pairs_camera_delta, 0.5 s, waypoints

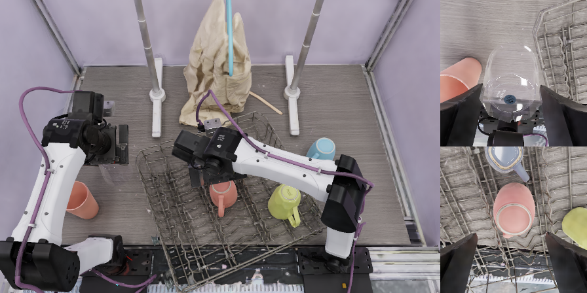R -5 80 876, -1 6 100, 98 -19 2, 88. L -293 38 873, -3 11 99, 100 -5 4, 71. Camera 977, -2 -49 -87

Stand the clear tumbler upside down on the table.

R: position x=+5 y=+11 z=+11 rotation rx=-1.0 ry=+1.8 rz=+0.2 grip=+1 | L: position x=-76 y=-18 z=+113 rotation rx=-2.2 ry=+1.5 rz=-0.9 grip=-41
